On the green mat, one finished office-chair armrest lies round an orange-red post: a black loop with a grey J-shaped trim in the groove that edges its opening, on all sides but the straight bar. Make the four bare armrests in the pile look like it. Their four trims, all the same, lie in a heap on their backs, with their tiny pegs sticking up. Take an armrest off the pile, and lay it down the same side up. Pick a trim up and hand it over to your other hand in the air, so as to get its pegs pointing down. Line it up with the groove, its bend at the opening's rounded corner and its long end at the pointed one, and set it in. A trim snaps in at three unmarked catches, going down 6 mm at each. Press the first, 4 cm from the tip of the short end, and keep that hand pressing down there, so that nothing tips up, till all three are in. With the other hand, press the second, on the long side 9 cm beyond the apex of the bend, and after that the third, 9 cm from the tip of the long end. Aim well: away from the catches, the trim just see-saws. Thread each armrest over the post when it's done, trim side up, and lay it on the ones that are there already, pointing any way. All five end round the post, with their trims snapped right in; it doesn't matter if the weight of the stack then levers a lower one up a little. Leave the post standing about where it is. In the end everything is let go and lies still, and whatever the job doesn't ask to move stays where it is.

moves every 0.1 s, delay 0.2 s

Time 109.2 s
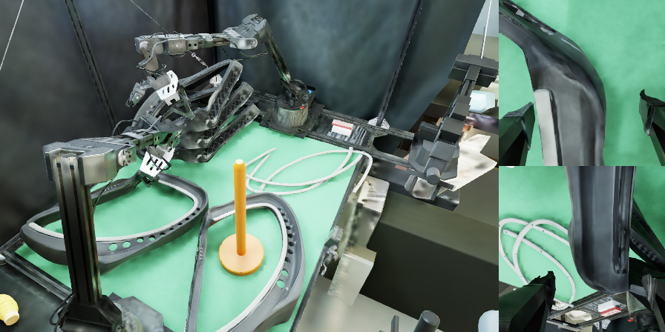C543 R459629453537593501477508597059 L428666424456588520526491596074

R503524499 L497510495498500501460
R503523499 L499509495498500501460
R503518499 L498507495498499501460
R503514499 L501506497499500500460
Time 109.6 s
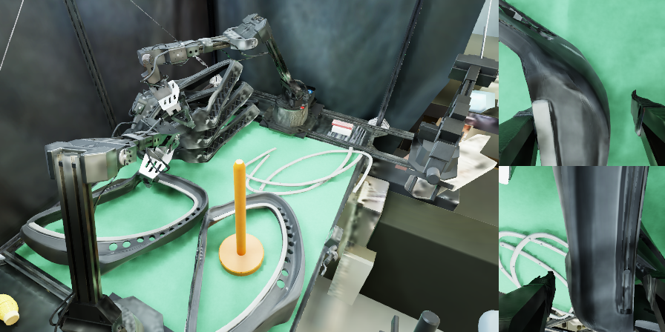C543 R459638453537593501478508597059 L427668423455587519526492596047

R503510499 L501507496499500500460
R503509498 L501507496499500500460
R503506499 L501505497
R503505500 L501505497
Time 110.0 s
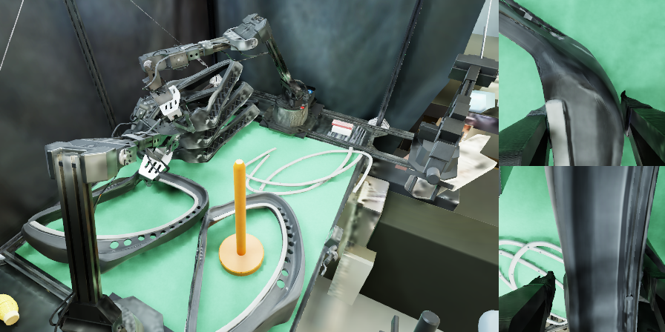C543 R459640453537593501478508597059 L427668423455587519526492596047

R504505500501499499460 L501503497
R504505500500499499460 L501501497
R503504499500499500460 L500493498
R503504500501499499460 L499486498
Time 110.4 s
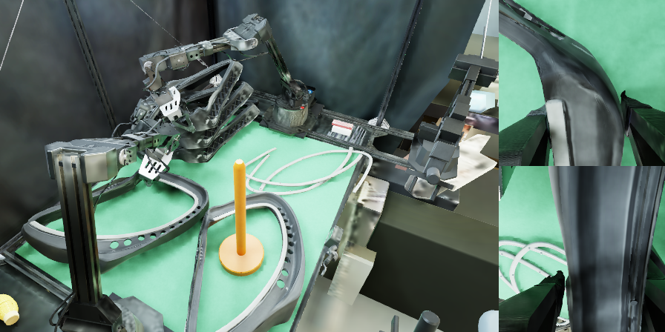C543 R459640453537593500478509597044 L427668423455587519526492596047

R502503500501499499460 L497475494
R502503500501499499460 L494463492
R502502500 L489455487501499499490
R502500500 L486454481
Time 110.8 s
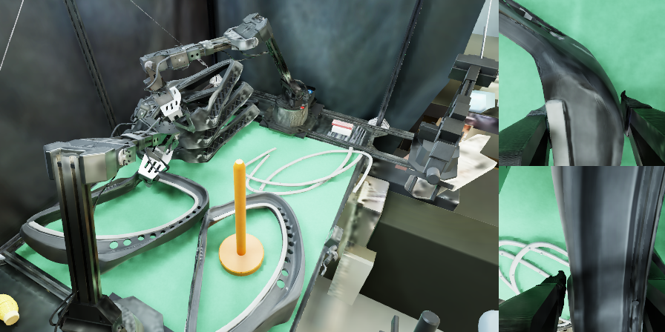C543 R459640453536593500478509597044 L427662421456588517525494597047

L488464480
R501495500 L494465478500501499490
R502490500501500501490 L499463476
R502489500 L501466478500503499490
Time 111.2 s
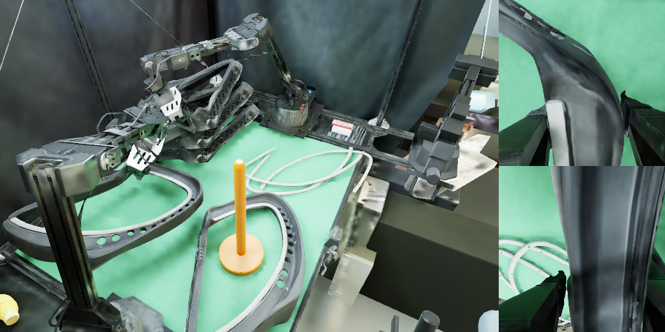C543 R460640453537593501477509597044 L424653416457589517524493597047

R503478499500501503490 L511460482500507500490
R506466498499501505490 L522455485500511500490
R509454497498502508490 L533447487501514500490
R511447496497502510490 L539442491503515500490
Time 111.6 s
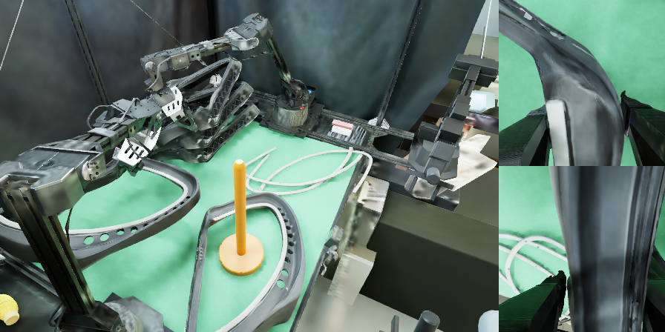C543 R461638453538592502476508597044 L427641409459589519529493595047

R509454497497502509490 L534446491503514499490
R507463498498501508490 L528452489502513498490
R505469499498501507490 L522457488502512498490
R503475499499502506490 L519458486502512498490
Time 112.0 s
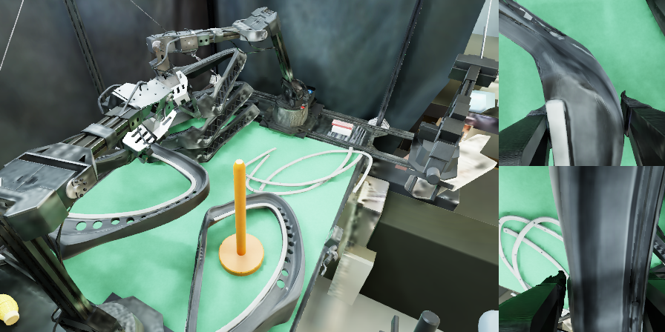C543 R465626452531595500475508596044 L439625406464590526544491589047

R502479499499502505490 L520457483502513497490
R501482499499502504490 L519458483502513497490
R500484499499502504490 L520459483502514498490
R499485499498502504490 L520459484502515498490
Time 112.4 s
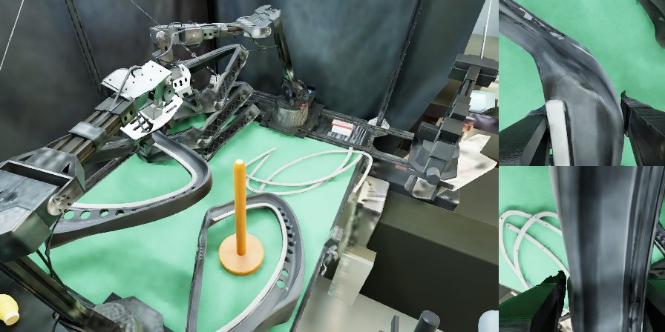C543 R466623452529596500475508596044 L445613400471591531555489583047

R500486499498502504490 L519462485502514498490
R500488499499501503490 L520463486502515499490
R500488499499502503490 L521461487502517499490
R499488499499502503490 L521465488502516499490
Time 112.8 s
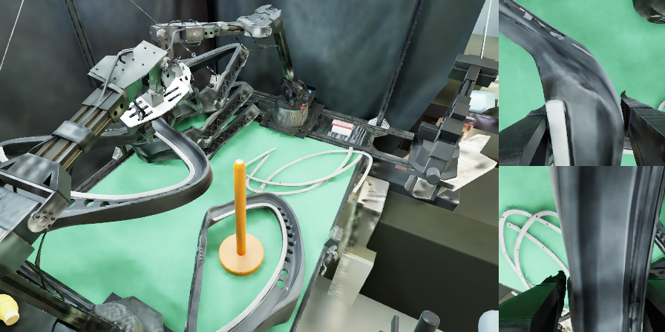C543 R466622452529596500475508596044 L452602395479591536568487573047

R500491499499501503490 L521465488502516499490
R500494500 L523463487502516499490
R500497500 L521466488502515499490
L524470486503515499490
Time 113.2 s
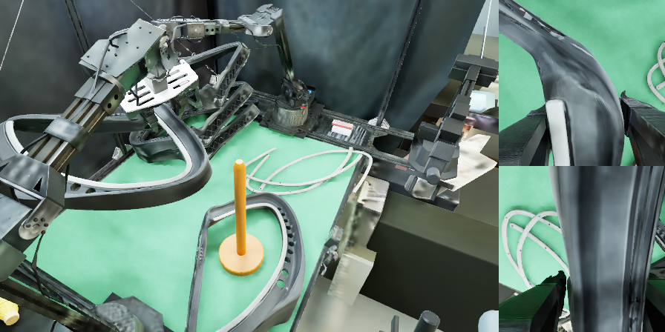C543 R466619452526596499476508597044 L459591391487591540580486558047

L528473484503516499490
L528477484503515500490
L530480481503515500490
L531483479503514500490
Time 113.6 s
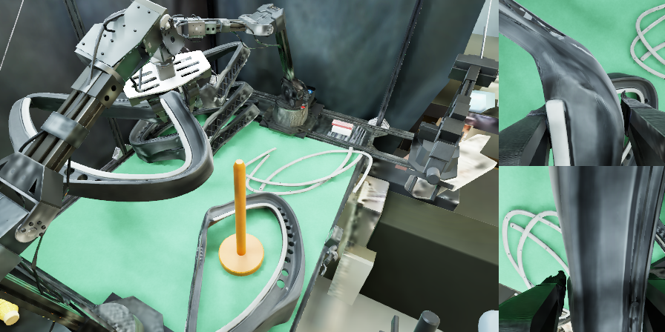C543 R466619452526597499476508597044 L468583386495590543588484544047

L533485479504514500490
L534486478505513500490
L534488478505513500490
L534489478504512500490
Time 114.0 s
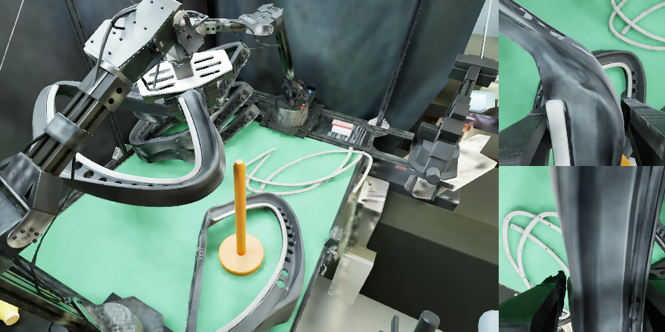C543 R466619452526597499476508597044 L481580378503589545595483528047

L523491486503508500490
L524493488504508500490
L528497488504509502490
L537497483504511502490
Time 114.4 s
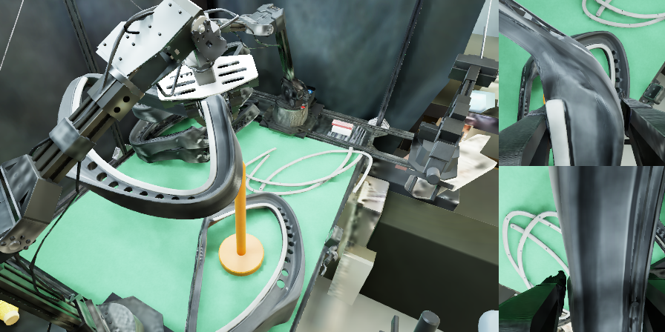C543 R466619452526597499476508597044 L489578372507588547597482518047

L528497487503509501490
L527499488502508501490
L529499488503508501490
L536500483504511502490
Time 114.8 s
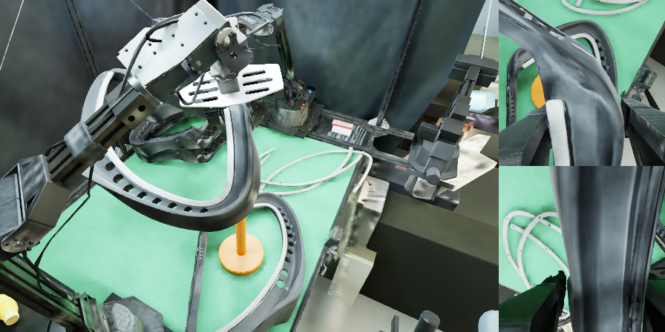C543 R466619452526597499476508597044 L501578367512587549598483506047

L527499486503509502490
L526500486503508501490
L528500486503507501490
L533502483503509502490
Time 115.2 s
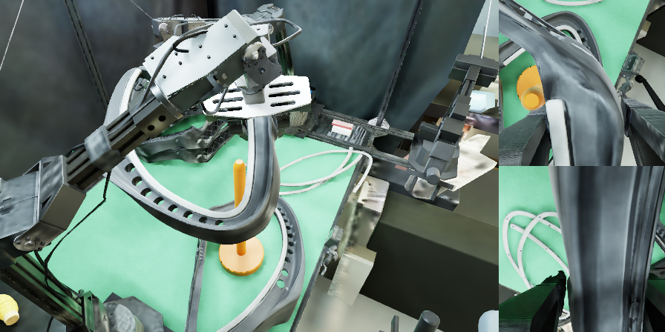C543 R466619452526597499476508597044 L511579361515586549599485496047

L526500485503508501490
L520500488503506501490
L517499491503505500490
L517499492503505501490
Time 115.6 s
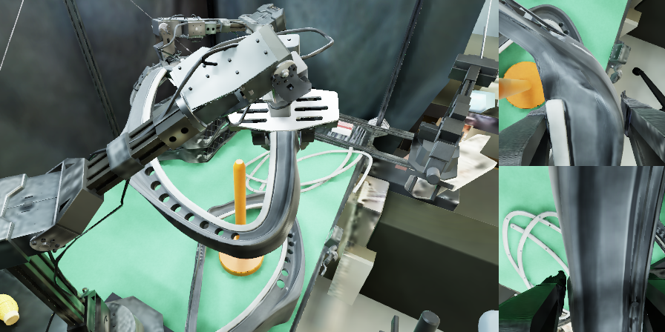C543 R466619452526597499476508597044 L519580356518585549598486488047

L516498491502505500490
L513498494502504501490
L509497496502503500490
L508497497502503500490
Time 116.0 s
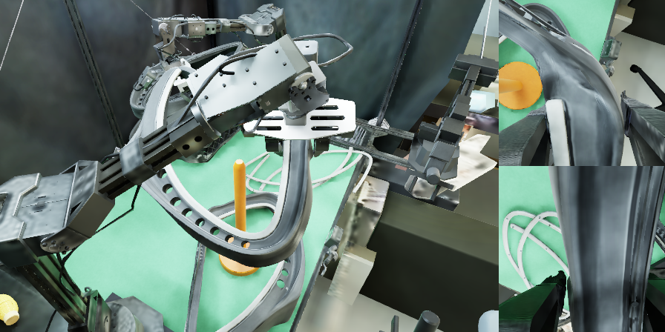C543 R466619452526597499476508597044 L524581353520585549598487484047

L508496497502503500490
L508497496502503500490
L508497496502503500490
L506497497502503500490
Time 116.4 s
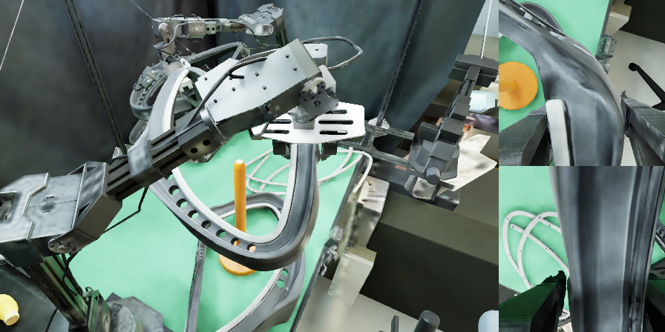C543 R466619452526597499476508597044 L526582351520585549598487482047

L504496499
L502496501
L501495502
L501496501
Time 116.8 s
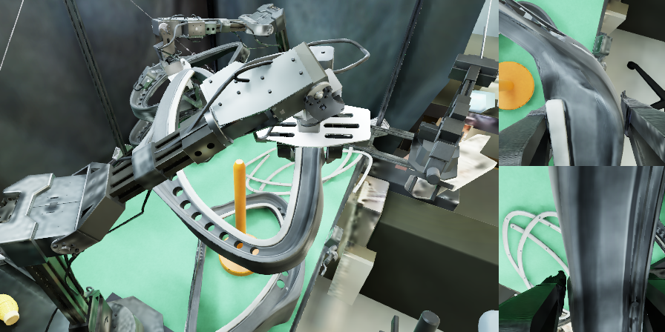C543 R466619452526597499476508597044 L528582351521584549597487480047

L501497501
L501496500
L501497500
hold
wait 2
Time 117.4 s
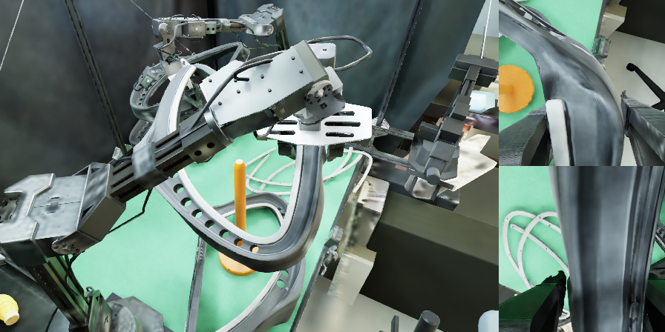C543 R466619452526597499476508597044 L528581351522584550597487479047

hold
L501506500
L502511499
L506523499499500502490
L509531498498499503490
L512538498497499504490
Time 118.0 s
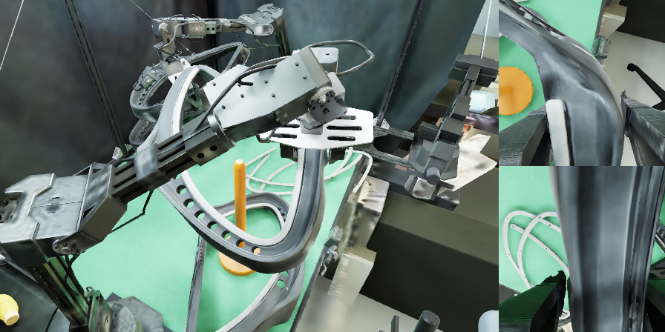C543 R466619452526597499476508597044 L529584351521584550597488478047

L514542497497499504490
L514539497497500504490
L513539496497500504490
L513541497497499505490
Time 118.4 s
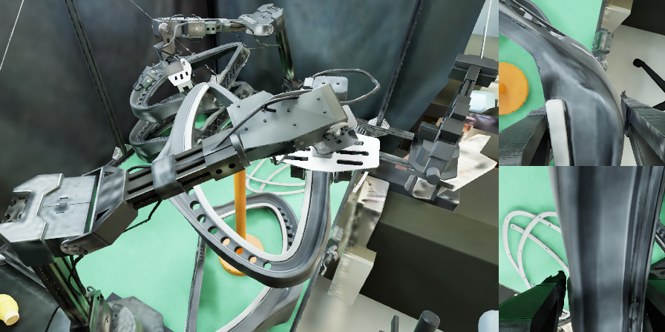C543 R466619452526597499476508597044 L535598350517586548597492478047

L512538497497499504490
L509539496497499503490
L507541497498499503490
L504539498498499503490
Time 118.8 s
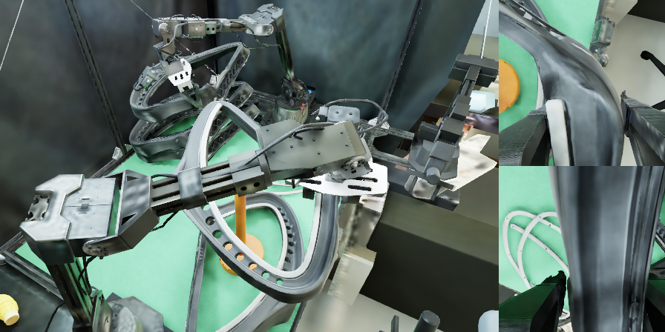C543 R466619452526597499476508597044 L540611350514588546598496479047

L502539498
L499541498
L498539499
L497541500
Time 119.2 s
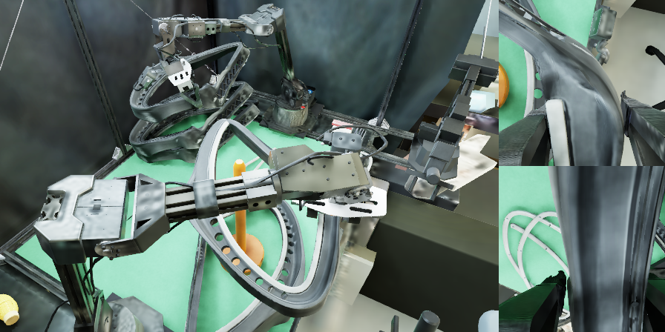C543 R466619452526597499476508597044 L542624349513588545598497478047

L497542500
L496537501
R501499499500499500490 L495538500
R503501498500497499490 L495540501
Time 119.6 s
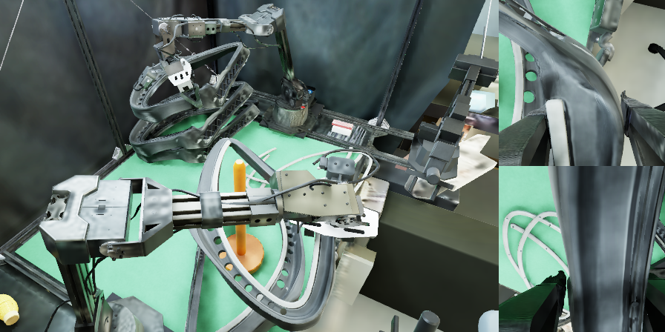C543 R466619452526597499476508597044 L542637349513589545598497478047

R507501495500492500490 L496537500
R512500492500488500490 L496531500
R517501489500483500490 L495523500
R522502487501480499490 L495519500
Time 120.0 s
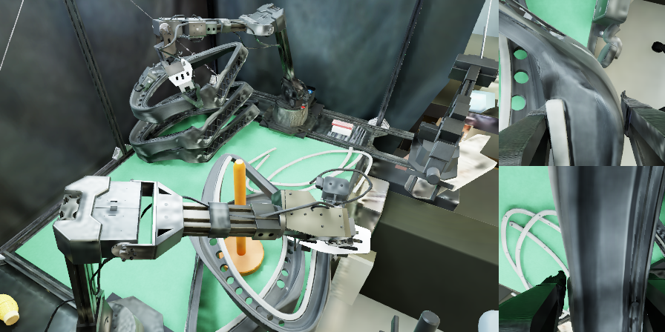C543 R467619451525597500469508595044 L542648350513588545597497478047

R523503487501478499490 L494514500
R522504487501477499490 L494512500
R520504488501477499490 L494508500
R518504490502478500490 L495506499
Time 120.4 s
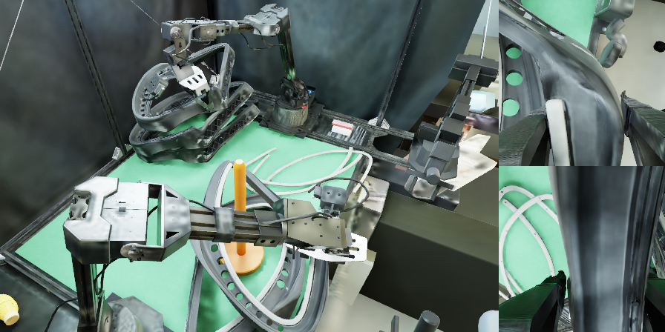C543 R475619445524597506443509582044 L542653350513588545597497478047

R517503491502478500490 L495504500
R515504491502478500490 L495503500
R515504491501478500490 L495502500499498501522
R514504491501477500490 L494502500499498501522
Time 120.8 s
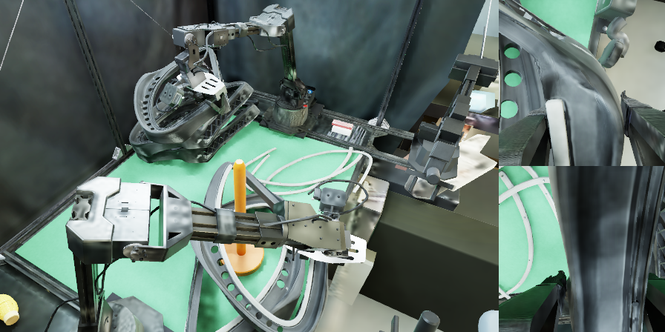C543 R479619442521597512425508566044 L542654350513588545597497478047

R513504491501478500490 L495502500499498500518
R512506491501478500490 L497501499
R512506491502478500490 L497498499
R512506490501478501490 L498495499
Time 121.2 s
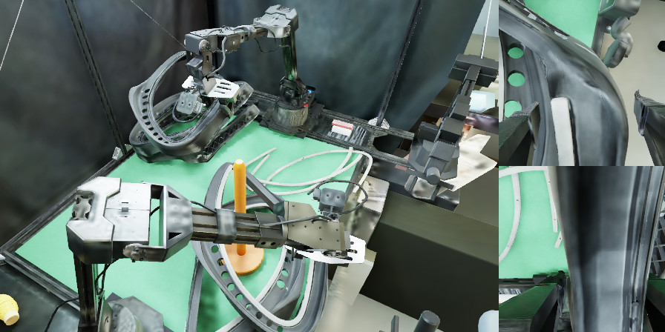C543 R484620438517597517410508543044 L542654350512588545597498478067

R513506490501478501490 L499488499
R513505489501477501490 L498482499
R514506488501477501490 L500469499
R513506488501477502490 L502460500
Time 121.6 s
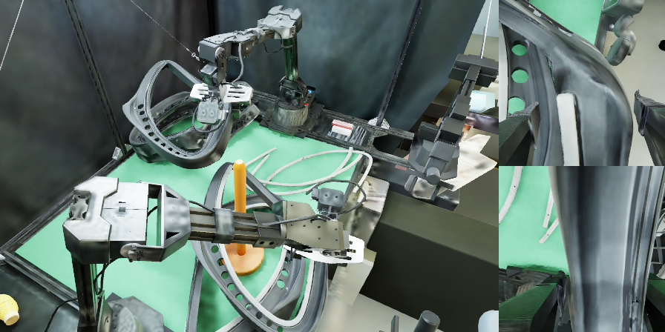C543 R488621434511597521402507517044 L540653349511589545598499478067

R512506489501478502490 L502455500
R512505489501479501490 L502453500
R508503493500485501490 L502464500
R501503494500487501490 L501463501500500499500
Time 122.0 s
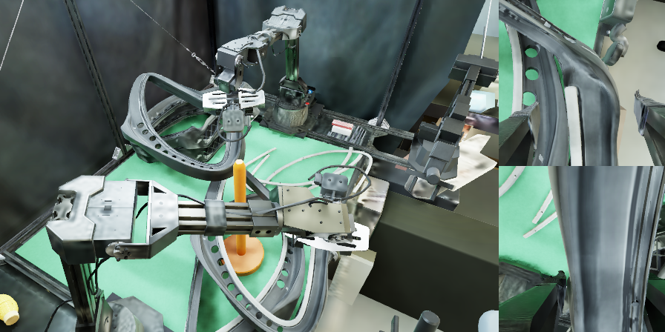C543 R493623429504597523401506490044 L540639349511589545598499478067

R495502494500486502490 L500460503501501499500
R493503495500486502490 L498460504
R487502494500485502490 L496459507502502499500
R481501493500485502490 L494459511503503500500
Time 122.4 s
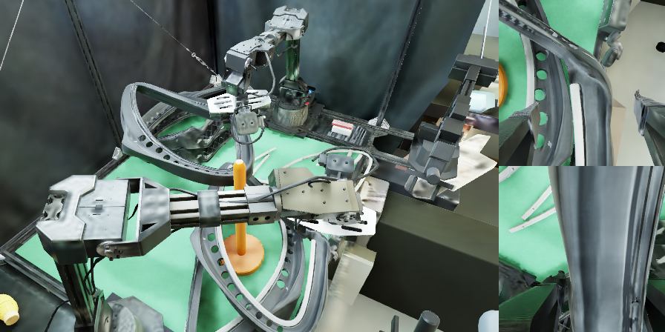C543 R493623428499597523404505474044 L540628350511588546597500477067

R478501493500486502490 L493458513503503499500
R473503493500486502490 L490458515504504499500
R469504494500486502490 L488458517505505500500
R466503494500487502490 L486459519506505500500
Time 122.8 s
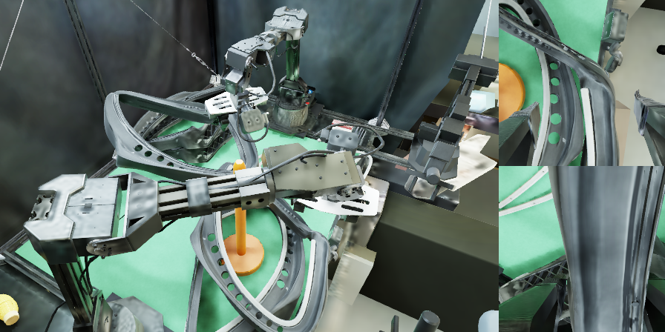C543 R488622426493597521410503456044 L537615353512587548596503472067

R475504496500492502490 L491471513504503500500
R475505495500492501490 L488472513504503499500
R472504495500489501490 L485469514505504500500
R468504494500487502490 L481462518506505500500
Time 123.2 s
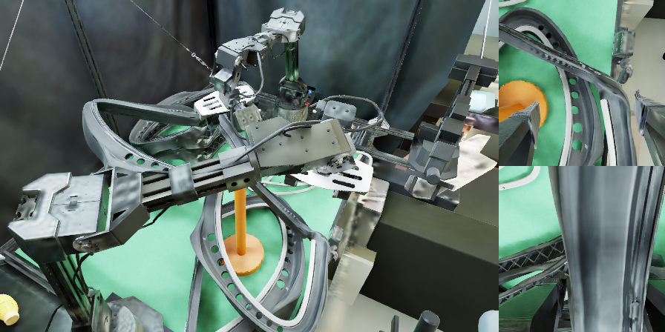C543 R479621424489597519419502442044 L532604358513584552594507466067

R476504496500492502490 L487473513504503499500
R475504496500492502490 L485474512504503499500
R471503495500489502490 L481471513505505500500
R466502495499486502490 L477467516506505500500
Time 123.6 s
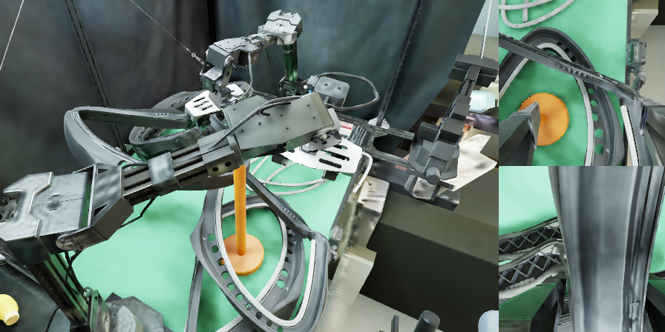C543 R472621423485597517427501432044 L527595362515582556591510460067

R475503496499491502490 L483476513505503500500
R473504498499492502490 L482478512505503500500
R470504497499489502490 L478476512505504500500
R465503497499487502490 L472471515506505500500
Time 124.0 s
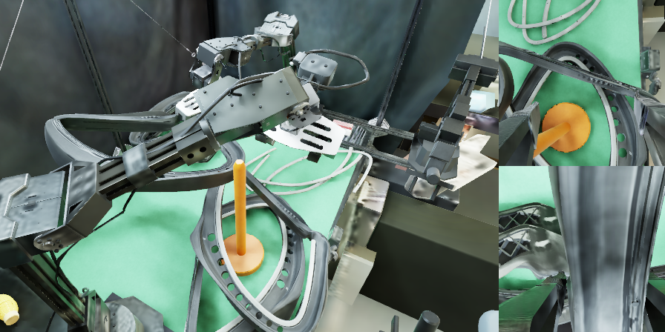C543 R465620423482597515435499424044 L521587365517579559589513457067

R473504498499492502490 L481481511504503500500
R472504500499492502490 L480485510504503500500
R467504500498489502490 L476484510505505501500
R461505501498486502490 L469480513506505501500
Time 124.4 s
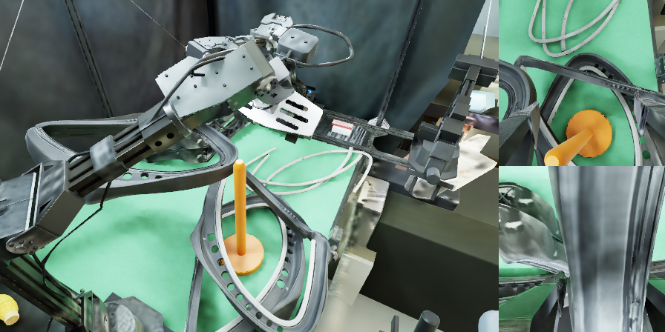C543 R457620422478597511446498416044 L512579369520575563587516453067

R471504500498492501490 L479487509504503501500
R471505502498492501490 L481488509504503501500
R467505502498489502490 L478487509504505501500
R462506502497486502490 L470482512506505501500
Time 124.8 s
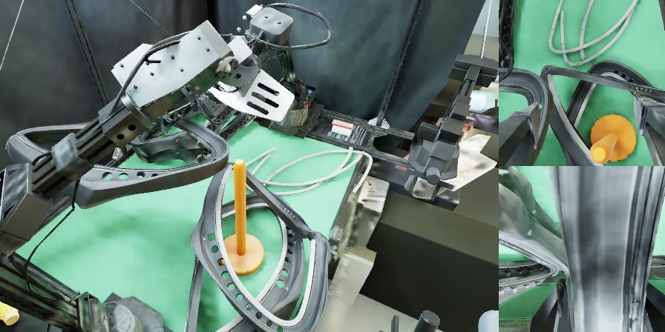C543 R447620424476597507458496409044 L503572371523571567584521449067

R471506501498492502490 L479489509504502501500
R472508502498492501490 L482490508504503501500
R469511500497489501490 L479488510504504502500
R464512500497486502490 L471483512506504502500
